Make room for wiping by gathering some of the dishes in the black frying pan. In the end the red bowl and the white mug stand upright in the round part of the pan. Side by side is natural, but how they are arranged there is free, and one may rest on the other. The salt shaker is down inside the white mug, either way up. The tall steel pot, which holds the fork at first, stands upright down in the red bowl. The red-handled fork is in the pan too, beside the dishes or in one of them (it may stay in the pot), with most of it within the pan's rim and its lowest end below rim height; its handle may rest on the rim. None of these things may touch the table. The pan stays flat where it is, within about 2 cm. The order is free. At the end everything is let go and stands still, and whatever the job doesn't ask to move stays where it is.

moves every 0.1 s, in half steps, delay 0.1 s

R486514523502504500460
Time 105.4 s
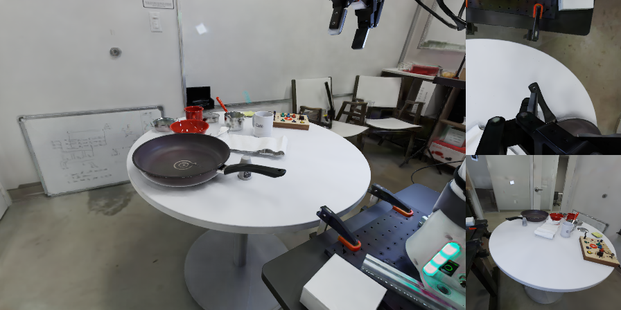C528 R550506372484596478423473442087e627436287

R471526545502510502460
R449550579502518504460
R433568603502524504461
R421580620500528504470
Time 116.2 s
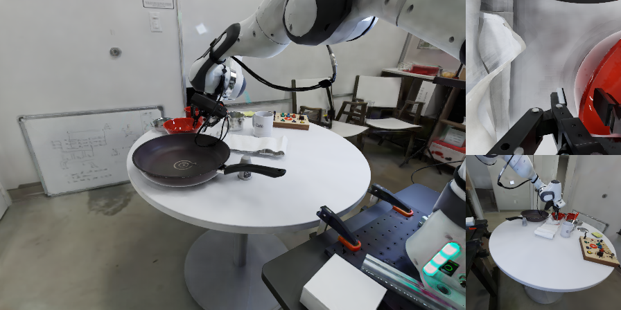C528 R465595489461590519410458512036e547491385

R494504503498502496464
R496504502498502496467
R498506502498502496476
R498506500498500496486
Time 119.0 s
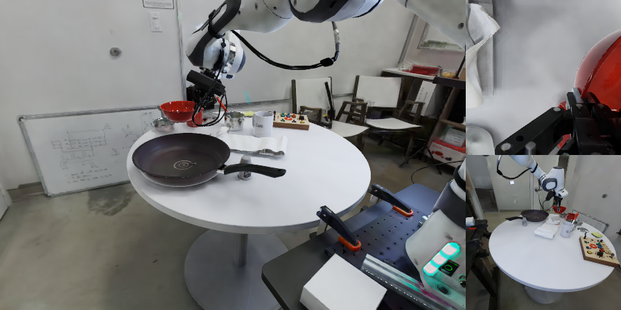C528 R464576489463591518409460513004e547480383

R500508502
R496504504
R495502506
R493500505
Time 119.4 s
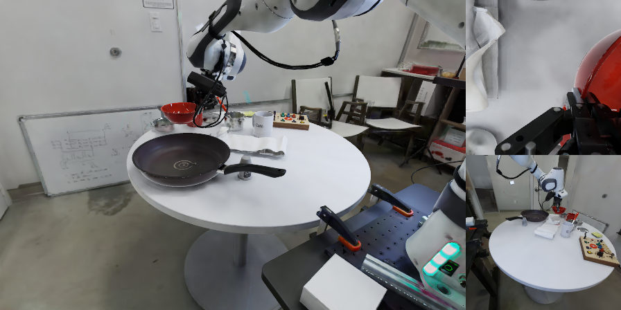C528 R464577489463591518409461513004e547480382

R496500504
R496500504
R496502504
R496502504
R496502504
R496502504
R496502504
R496502504
R496502504
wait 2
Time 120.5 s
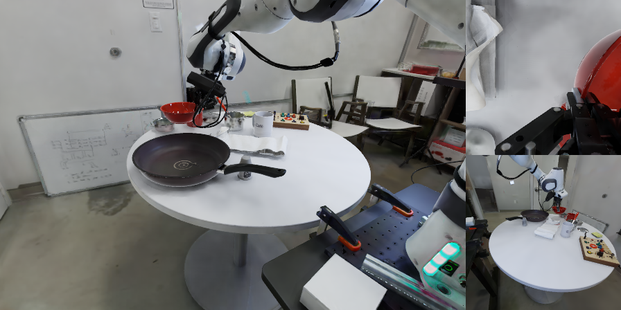C528 R464577490463591519409460513004e547481382

hold
hold
hold
hold
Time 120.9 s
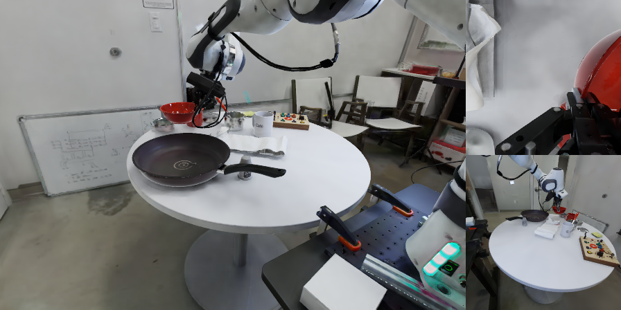C528 R463577490463591519409460513004e547480382

R504486478
R504472458500496500496
R510470409500490500496
R517470363498486500496
R523476323496484498496
R531480300496482498496
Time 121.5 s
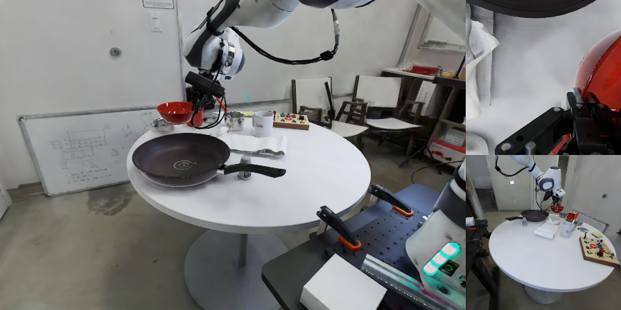C528 R461575479460590518409459506004e548472378

R541484289496482498496
R551484286496482498496
R557486289498482496496
R560484293498482496496
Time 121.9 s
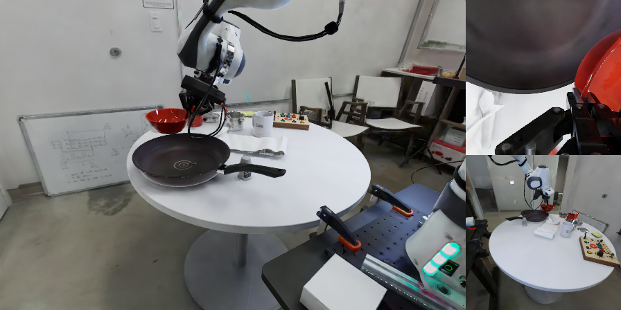C528 R460574456458590513409458498004e550459371

R560492297498482496496
R559502301500484496496
R557544347500488496496
R552582389500492496496
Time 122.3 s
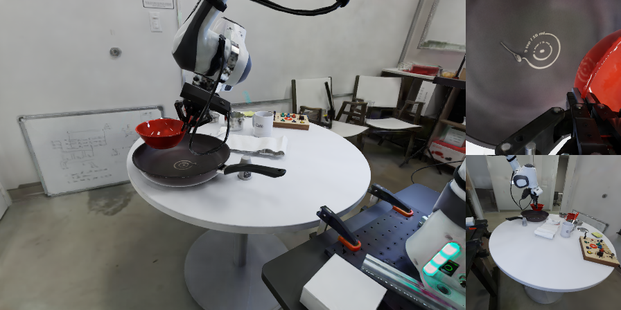C528 R462576426457590508410458489004e554449364

R547596439
R539596472
R529572491
R519548496
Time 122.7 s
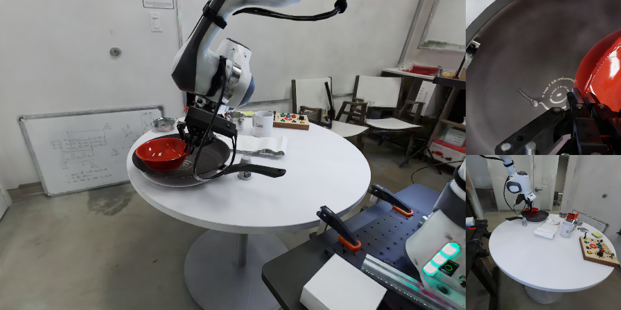C528 R466588418458591507410459487004e553451366

R508528497
R504518496
R505512494502502500518
R509508495502502500518
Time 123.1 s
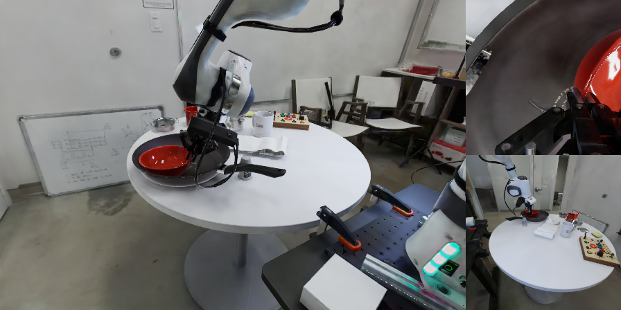C528 R466593418458591507410459487005e552454370

R511504495502502498517
R513504495502502498508
R513506495
R515506494
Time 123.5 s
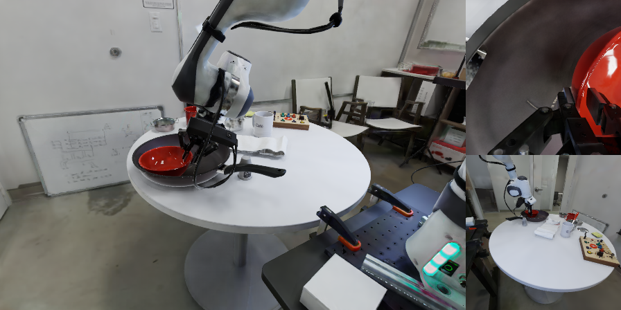C528 R466593418458590507410459487022e552455370

R513506491
R511504491
R509502491
R505500492
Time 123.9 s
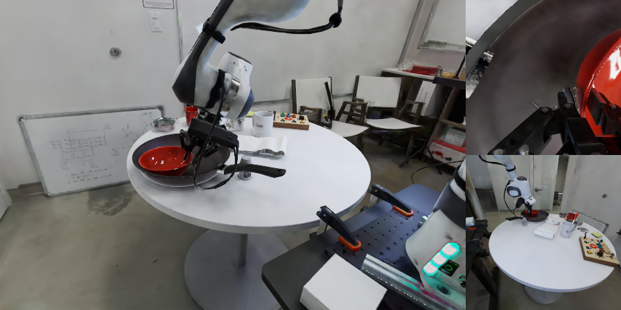C528 R467594418458591508409460487022e552455370

R504498496
R514470501
R526444505
R554404506497502494536
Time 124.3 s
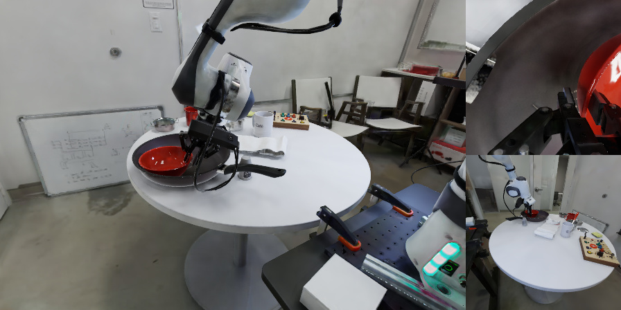C528 R468594418459591508409460487022e552453368

R580374503496502485536
R625386497489504469533
R661410485487506456524
R687446478484510446515
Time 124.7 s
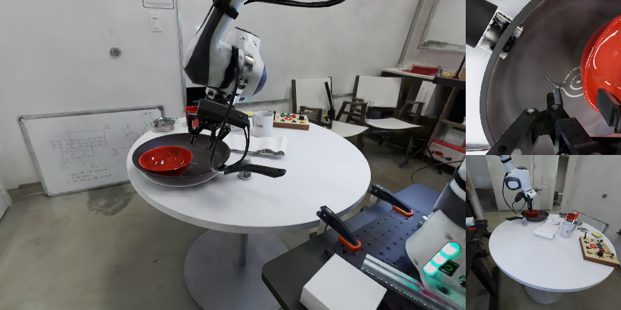C528 R478580421466594508406467486047e557443359

R702474475484512442506
R673502480485512450500
R638520485488510459500
R586520487493508473500
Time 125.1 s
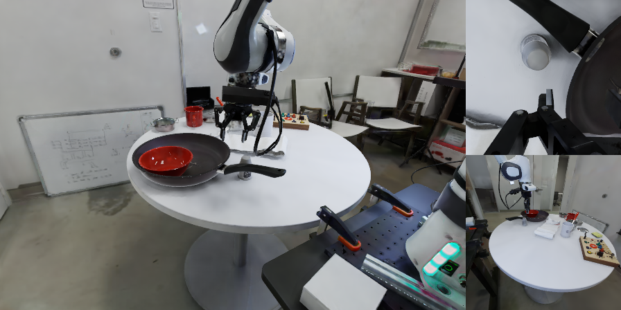C528 R503576420491600502401491491058e563435350

R547514491496506483500
R525506493497504490500
R517502496497504492500
R516500500499504492500
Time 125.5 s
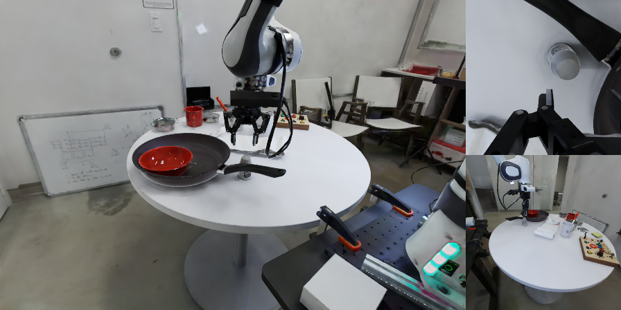C528 R510578418497600500400497492058e563434349

R516500500499504492500
R512498501499502494500
R506498501
hold
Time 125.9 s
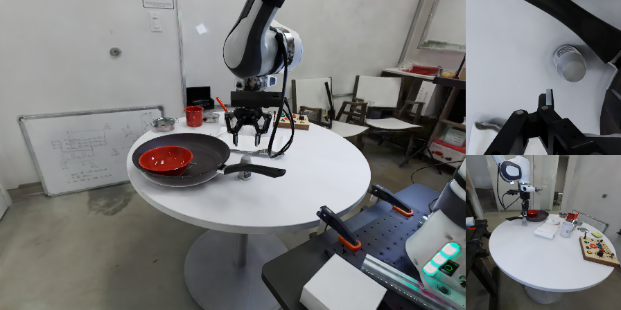C528 R512579418500600500400500494058e563434349

R498496502
R498496502
R498496502
hold
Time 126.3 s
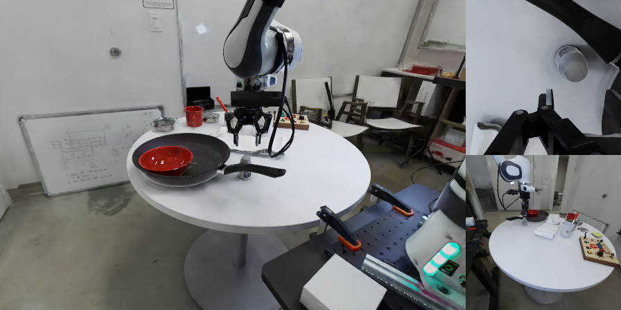C528 R512578418500600500400500494058e563434349

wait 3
R500502496500512500500
R501502492500524500500
R499506486500540500500
R500510480500552500500
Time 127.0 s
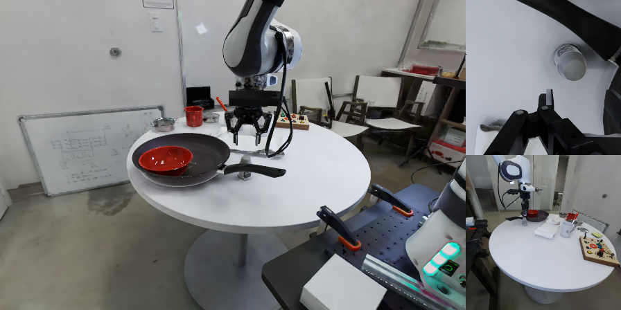C528 R512578418501600500400501501058e563434349

R501520476500560500500
R501530472500564500500
R501552476500556502500
R502572484502544502500
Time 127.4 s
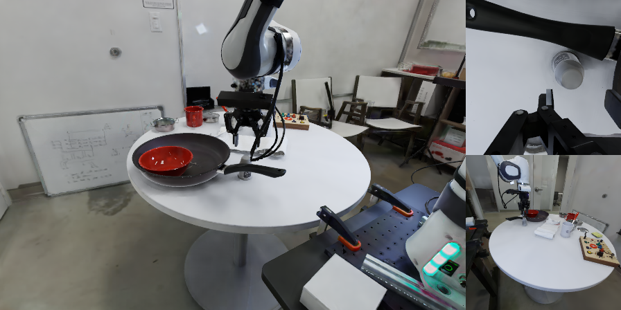C528 R511579415501600499404502529058e562434348

R503574494502528502500
R502568500502516500500
R498550502502510502500
R492532503504506504500
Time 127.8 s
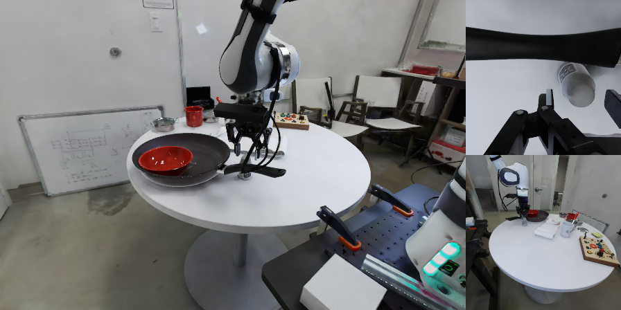C528 R513588413503600498409503542058e557437349

R489520505504504504500
R489514505502504504500
R489514505502504504460
R491514505502504504460
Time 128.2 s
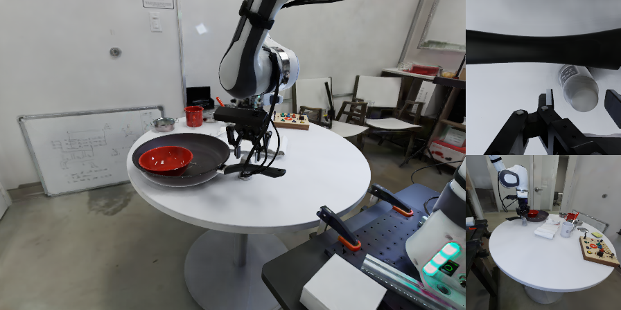C528 R513588413502600499410502543057e556438349

R493514505502502504460
R498512504502502502460
R500506504500500500464
R500506502500498500465
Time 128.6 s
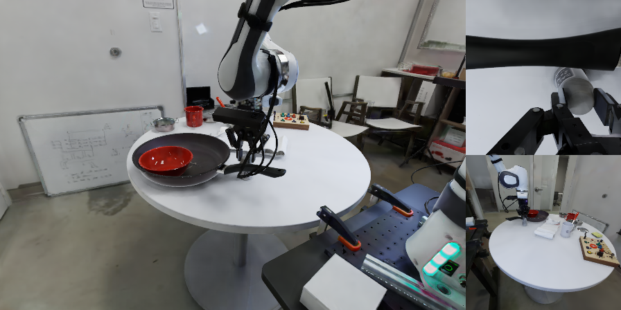C528 R512589413500600500411500545035e556439350

R500506502500498500465
R502506502500498500465
R502506500
R502506500
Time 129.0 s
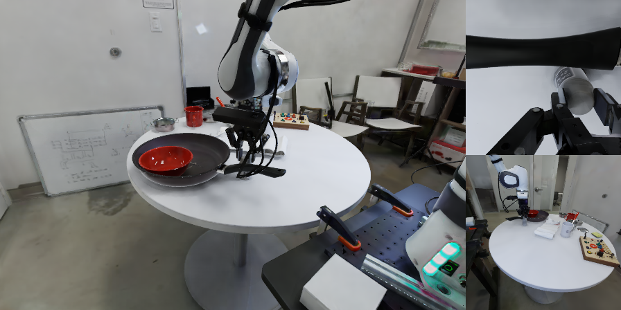C528 R512589414500600500411500545035e556439350

R502506500
R502506500
R502476500
R502446500
R502422500
R504402496
R507416489
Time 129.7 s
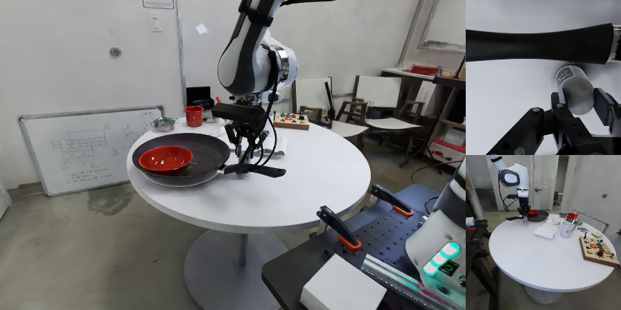C528 R511586415500600501410499544035e557438349

R510438485
R514462481
R518480482
R520486480499500494490
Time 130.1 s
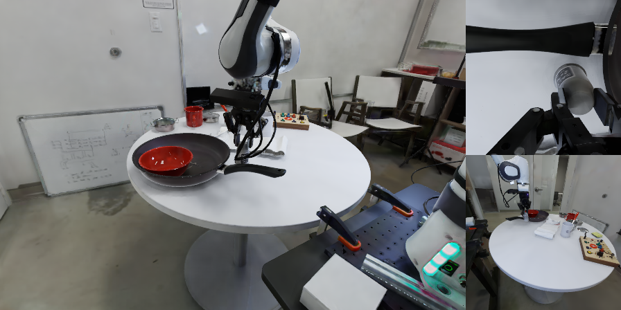C528 R509578416498600501410498544035e562434347

R520486482499500494490
R514484483
R509484487
R505488492
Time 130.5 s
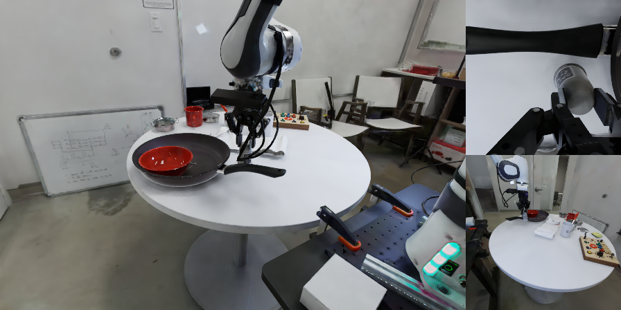C528 R511577414501600500410501544035e563433346

R504494498
hold
hold
R498504502
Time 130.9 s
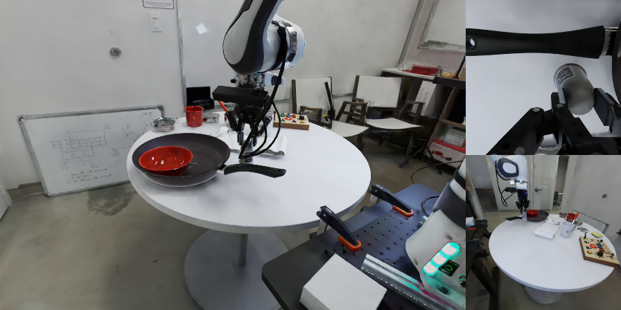C528 R512576413501600500410501544035e564432345

R498504502
R498504502
R498504502
R498504502
R498504502
R498504502
R498504502
R498504504
R496502504
R496502504
R496500504
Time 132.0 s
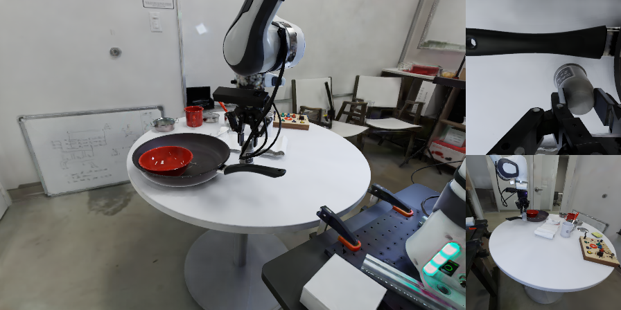C528 R512576413501600500410501544035e564432345

R496500504
R496500504
R496500504
hold
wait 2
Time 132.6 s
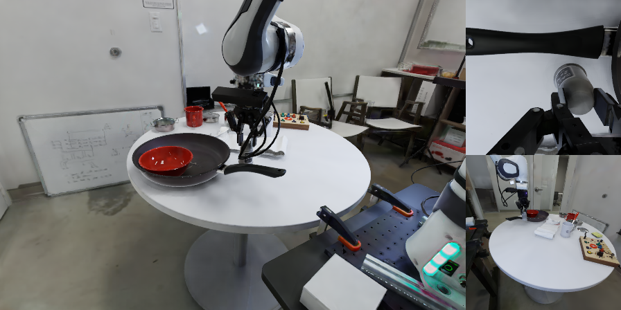C528 R511576414501600500410501544035e564433345

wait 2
R507490527
R515480552
R528466596498496500490
R539456627498494500490
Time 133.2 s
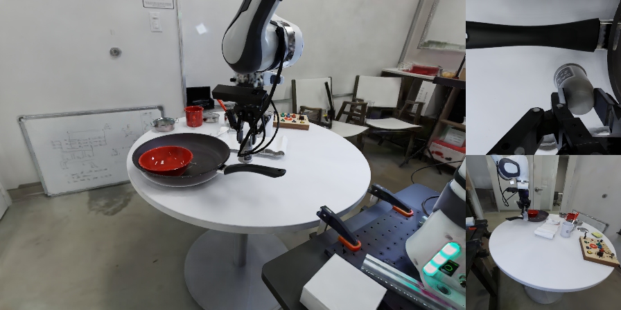C528 R512575417500600501410500545035e564433346

R546448650496492500490
R549446658496492498490
R545448658496492498490
R540450655496492498490
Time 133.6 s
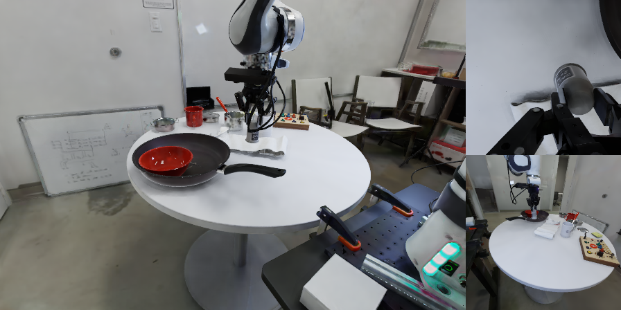C528 R519567439500600501410499543035e565435352

R534454654496490500490
R532456656496490500490
R531456658496490500490
R531456660496492500490
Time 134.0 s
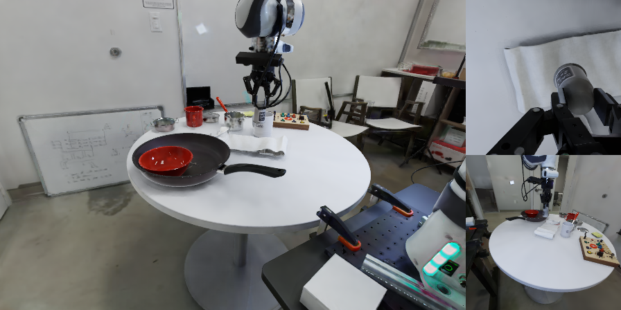C528 R526558462501600502408500540035e564440361

R529456662496490502490
R529458664496490502490
R524494655496490502490
R519530647496490502490
